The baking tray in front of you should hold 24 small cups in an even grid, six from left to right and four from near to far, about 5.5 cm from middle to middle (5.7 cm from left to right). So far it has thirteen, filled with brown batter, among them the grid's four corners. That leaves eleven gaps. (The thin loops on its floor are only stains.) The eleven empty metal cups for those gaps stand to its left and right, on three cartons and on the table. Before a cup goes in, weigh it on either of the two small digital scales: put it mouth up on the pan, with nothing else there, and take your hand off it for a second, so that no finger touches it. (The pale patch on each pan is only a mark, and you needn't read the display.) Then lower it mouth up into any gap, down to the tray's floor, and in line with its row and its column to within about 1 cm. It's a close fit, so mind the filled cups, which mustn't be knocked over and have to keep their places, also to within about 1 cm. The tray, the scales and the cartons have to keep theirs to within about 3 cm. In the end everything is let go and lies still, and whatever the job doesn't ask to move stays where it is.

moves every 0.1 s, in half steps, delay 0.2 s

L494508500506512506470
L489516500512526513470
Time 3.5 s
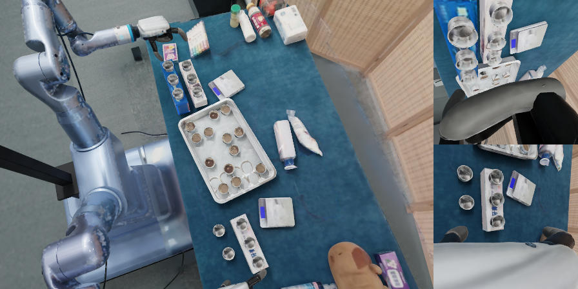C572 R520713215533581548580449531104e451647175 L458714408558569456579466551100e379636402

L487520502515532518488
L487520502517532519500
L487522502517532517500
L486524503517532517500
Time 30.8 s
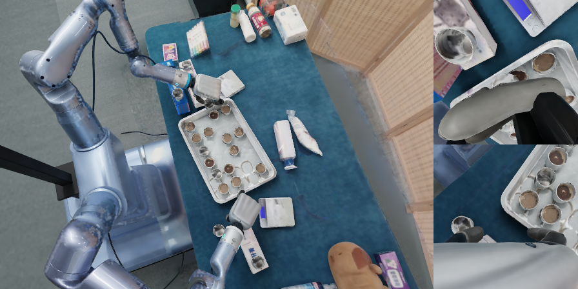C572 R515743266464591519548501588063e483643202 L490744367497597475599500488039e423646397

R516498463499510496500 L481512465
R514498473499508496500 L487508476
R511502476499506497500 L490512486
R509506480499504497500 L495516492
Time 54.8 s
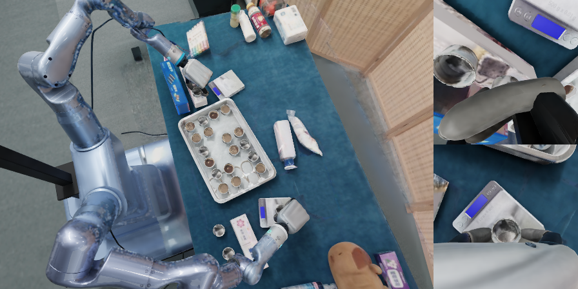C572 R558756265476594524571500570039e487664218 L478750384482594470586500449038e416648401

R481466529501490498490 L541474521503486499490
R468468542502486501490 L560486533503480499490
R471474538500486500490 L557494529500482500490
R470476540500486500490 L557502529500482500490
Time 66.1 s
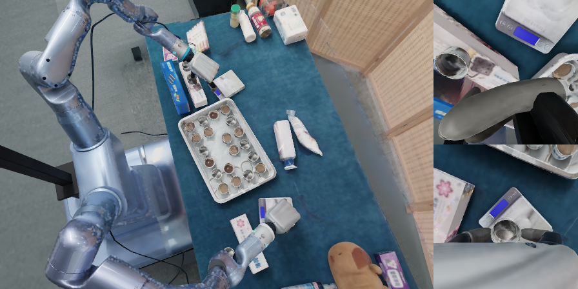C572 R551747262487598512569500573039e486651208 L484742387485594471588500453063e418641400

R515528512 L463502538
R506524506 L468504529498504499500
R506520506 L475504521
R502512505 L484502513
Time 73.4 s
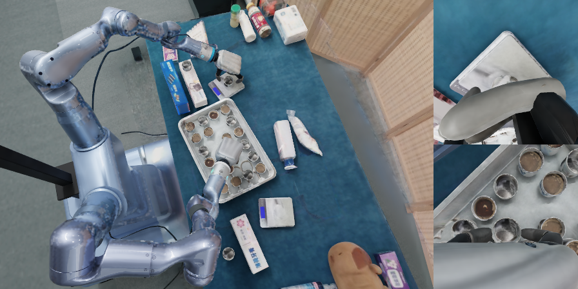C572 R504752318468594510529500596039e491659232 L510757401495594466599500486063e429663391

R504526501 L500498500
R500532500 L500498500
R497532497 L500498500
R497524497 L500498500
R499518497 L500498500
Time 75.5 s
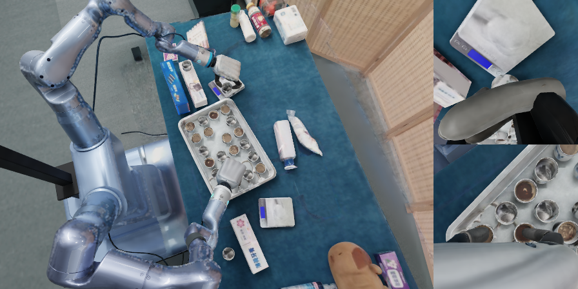C572 R505749297471595510530500595051e489652216 L508746387495594468598500483039e425649397

R503492452497502497505 L490496462
R503494452 L492498463497502501490
R503492439499500497500 L490498452
R508494420498502495500 L489496436498502499490
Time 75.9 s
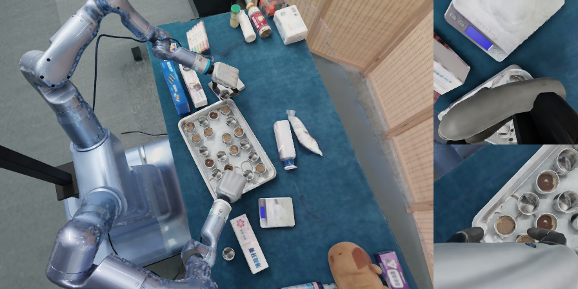C572 R506747286473596509531500595063e487648209 L506745378493594467598500481039e424647397

R505494451 L494496459
R505496451499500496500 L495498462498502499490
R504494437499500496500 L491500454
R506498419496502494500 L489500436498504499490
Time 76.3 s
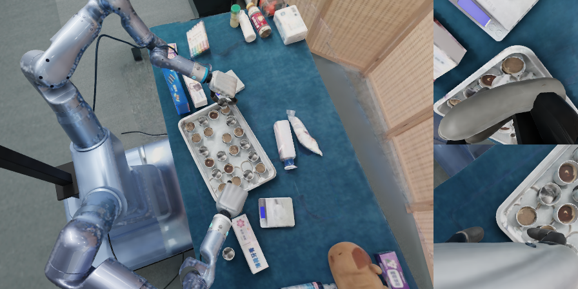C572 R507745274475596509532500595063e484645203 L504745369493594467598500479039e427646396

R503498452 L492500457
R503498452 L493502461
R504498437499500497500 L491504454500502500490
R508502420496502494500 L487506436
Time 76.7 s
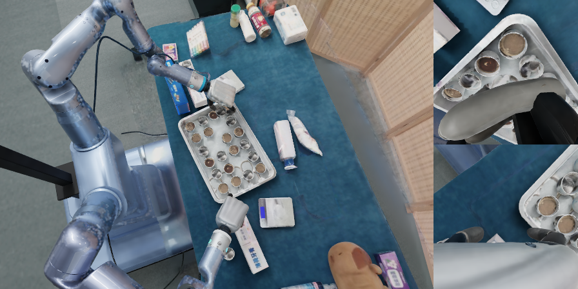C572 R507745263477597508533500595063e481643199 L502745360492594467597500477039e430646393

R503502452 L492504459498502499490
R501504451 L491504461498504499490
R501506439499500496500 L491506454
R501512422 L488510438497504501490
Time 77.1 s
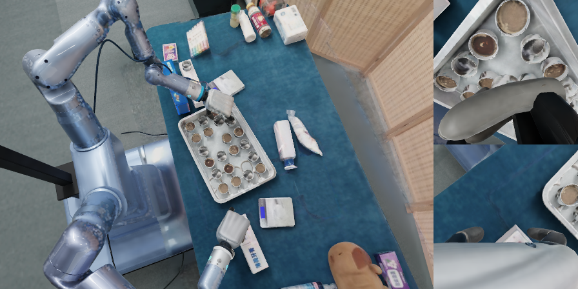C572 R509745251479598507534500594063e478642195 L500746351492594467597500475039e434647390

R497506454 L492506459
R499514461499500497500 L493508466
R499520457 L493510466501502498490
R498526448499502497500 L492512459
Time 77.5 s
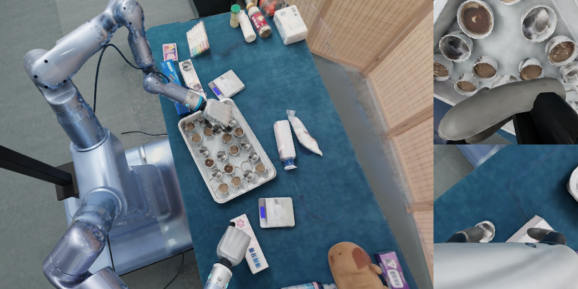C572 R509746240482598507534500594063e476645192 L499747342491594467596500473038e438649387

R497520463 L492510469
R496514475 L495506479
R497516484 L497508484
R497518490 L498510489500502500490
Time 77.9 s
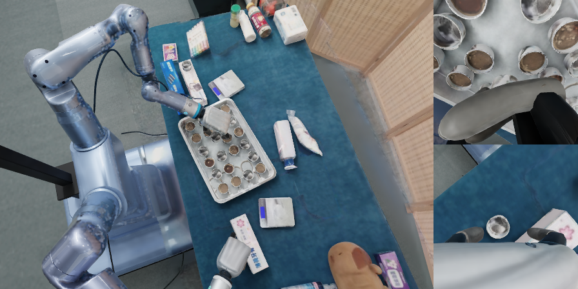C572 R510750232484598506535500594063e474650190 L497749335491594467596500472038e440653384

R495520492 L497510490
R496516492 L498508493
R496516492 L498508493
R496514494 L500506494
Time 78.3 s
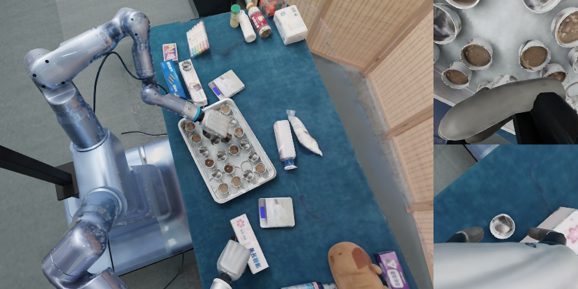C572 R510753230484598506535500594063e473654190 L497751333490594467596500471038e441654383

R496516494 L498506493
R496512494 L499506496
R495506496
R496502499
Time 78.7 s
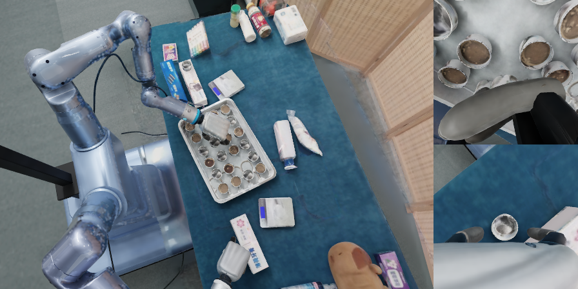C572 R510756229484598506535500594063e473656190 L496752331490594467596500471038e442656382

hold
hold
hold
hold
hold
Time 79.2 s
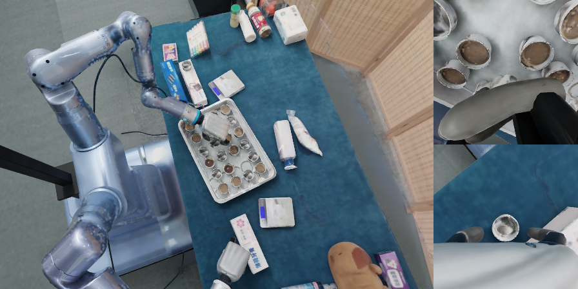C572 R510756228483598506534500594063e473657190 L497752331490594467596500471038e442657381

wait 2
R500508500 L500512500
R500516500 L499526502
R497520501 L497532501
R499518502 L497532501
R500514500 L496524499
R500510500 L496518499
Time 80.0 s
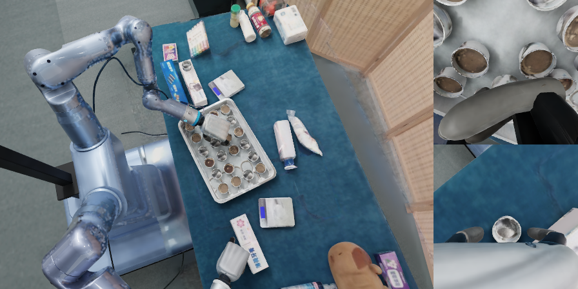C572 R510759228483598506534500594063e472660191 L497757332491594467596499471038e442660381

R499506502501502498460 L496510499499502502521
R499504502500502500460 L496506499499502502521
R500500500500502500478 L498502499500500500511
R503498499498500499489 L498498499
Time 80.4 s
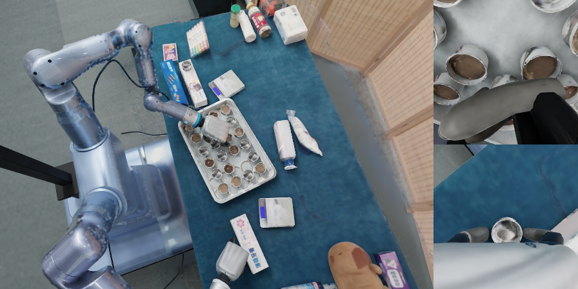C572 R509761228484598506535500594043e472662191 L497759331490594467596500471042e441662380

R503482499498500499489 L497482501
R504468499498500499489 L497466503
R514446507500502500490 L494450528503502499500
R525432513500506500490 L486442550503504499500
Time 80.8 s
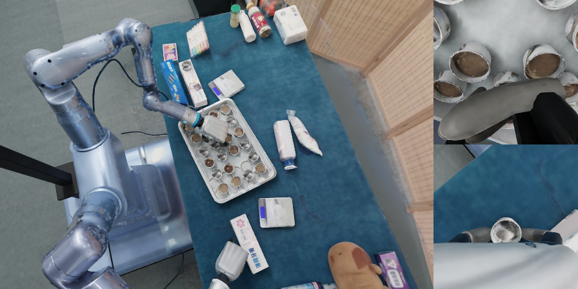C572 R509759228483598506535500594039e472659190 L496758332490594467596500471047e441660381

R541436521499510497490 L478454566504504499500
R547450528499512497490 L472468571504506499500
R548456532499514497490 L471476568504506499500
R531472520499508497490 L484486545
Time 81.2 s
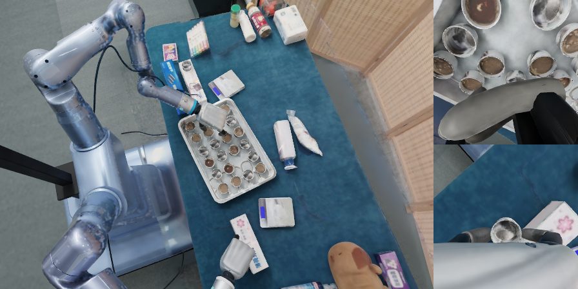C572 R514748232483598507540500592039e474648191 L494748341491595469595499468047e437650388

R537482522500510500490 L482490544502502501510
R546486532500514500490 L476488555502506501510
R558476545501516498490 L472486577506506500507
R535486526500510500490 L482492551506502500500
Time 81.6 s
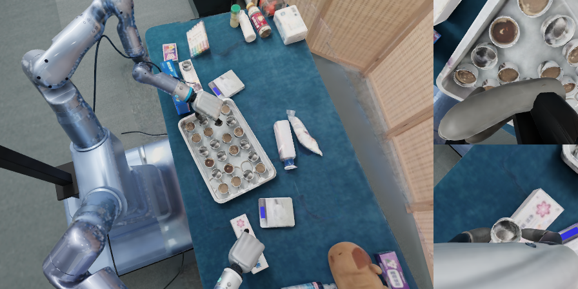C572 R521743237484598508547500588039e476642193 L490744350490595470594499465051e430645394

R538492524500510500490 L480494548504502499500
R546498532498514499490 L476492555503506499500
R557496548501516498490 L473492580507506498500
R531498531502510501490 L482496551506504500500
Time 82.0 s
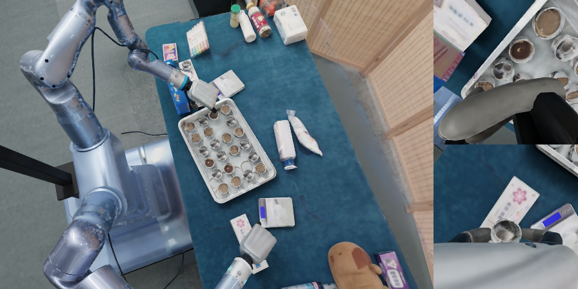C572 R530741243486599509554500584039e478640196 L486742361490595472593498463053e422640398

R532504529501510503490 L482498551506504500500
R545510534499514502490 L477496558504504499500
R555508548500516500490 L471496579507504498500
R531504531500510500490 L482496549505504498500
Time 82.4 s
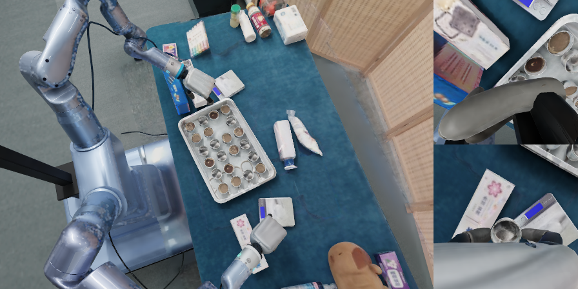C572 R538741250486599510561500579039e481642199 L482741371490596474592499460053e417637400

R530510528502510501490 L484496550507504498500
R543520533500514500490 L479494558504506499500
R549522546502516501490 L474496578507506498500
R529512532503510503490 L484498550505504498500
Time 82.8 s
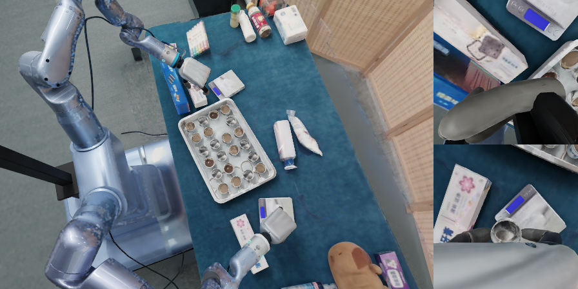C572 R546744256488599511568500573039e484646204 L478740382490597477590499457053e413636401

R521520525501506503490 L484500545503504497500
R530532524500508500490 L478502556503504499500
R531538532500510500490 L471506574506504500500
R518522521500506500490 L482502544
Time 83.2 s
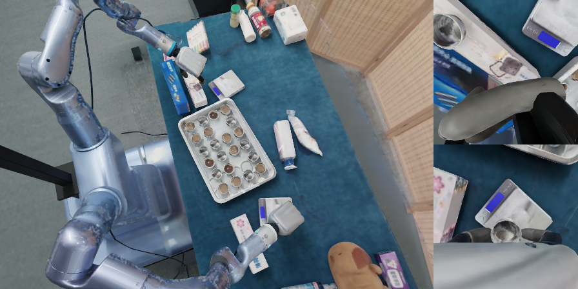C572 R554748261489599512573500568039e487651210 L474739393491597480589499454053e411637402

R507516515 L483506541503504499500
R506516506 L482508544503506499500
R502518507500500500490 L476512553504504499500
R502516505 L483508541503504499500
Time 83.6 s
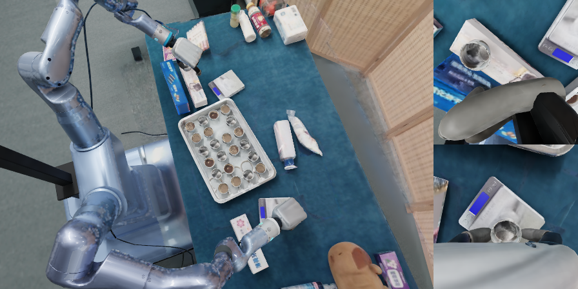C572 R557753265489599513576500565039e488658215 L471740404491598482588499452054e410641403

R501510503 L489506526
R499506502 L491510518
R500506500 L490514516
R500506500 L490516516502502501500
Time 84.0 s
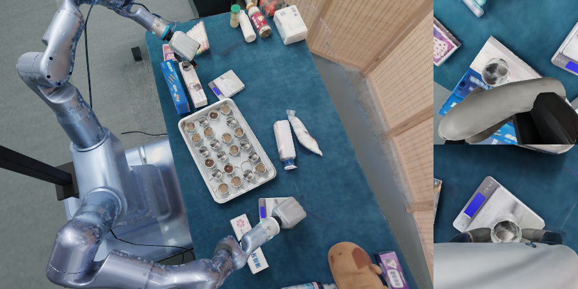C572 R558755265489599513576499565039e488660216 L468741411491598484587500450054e409646403

R498504499 L491514512
R500504500 L494510511
R500504500 L492510510
L495510509
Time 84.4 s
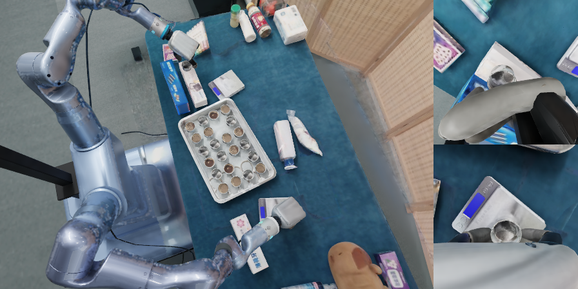C572 R558756265489599513576499565039e488661217 L467744414491598485586500449054e408650403

R498504499499502502537 L494508504
R500502500499502502537 L497504501
R499500502502500501522 L497500501
R499496504500498500506
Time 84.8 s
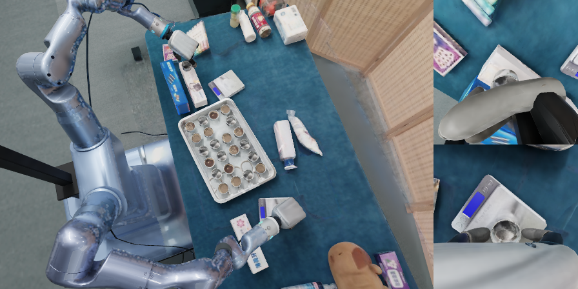C572 R558757265489599513576500565053e488662217 L466745415491598485586500449054e408653403

R500496500511500510500
R502498501524502522500
R506500489511498510500
R496506492497494501500
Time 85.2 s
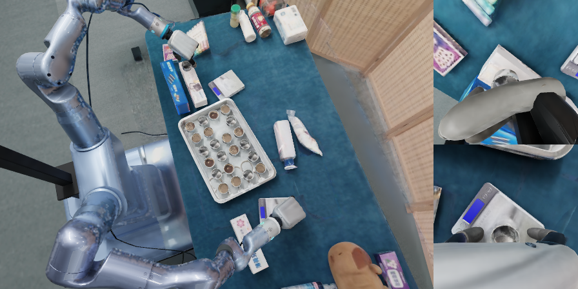C572 R557756266483596522577499563063e487662216 L466745415491598485586500449054e408653403

R496504501
hold
hold
hold
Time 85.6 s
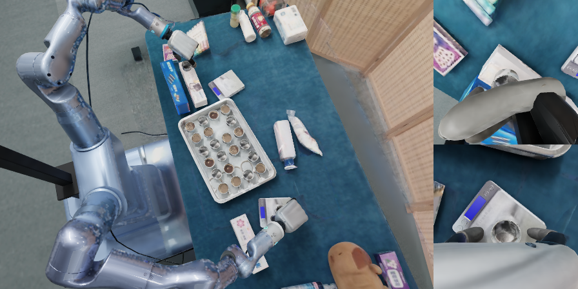C572 R558757265480595524576500565063e487663216 L466745415491598485586500449054e408653403

hold
R500500500504500501500 L498510499
R500498500507500505500 L498518499
R501500498506498506500 L499522496
R503500499508498507500 L501518496
R502498501509498505500 L501514498
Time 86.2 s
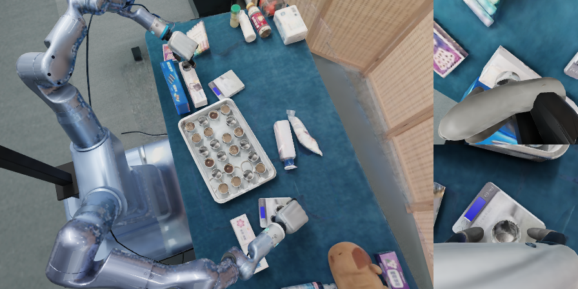C572 R558756265477594527577500564063e487663216 L466747415491598485586500449054e408655403

R499500502506498506500 L503512499
R499500502503498503460 L503508499501500498464
R499502502500498500460 L501506496501500498464
R499500502502500501478 L503500499498500499484
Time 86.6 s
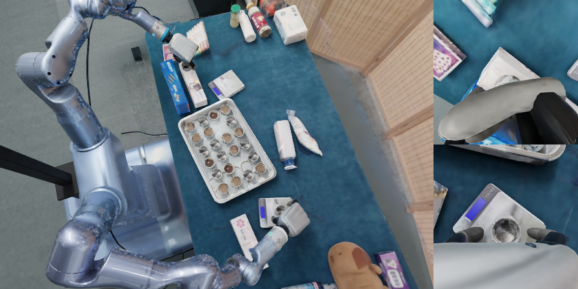C572 R558756265473591532577500564055e487665218 L466750415491598485586500449048e408658402

R500498500502500501489 L503498499498500499489
R496482505500498500489 L510486497500498500489
R493468508500498500489 L516474491500496500489
R485458529502494501490 L546474489503488499490
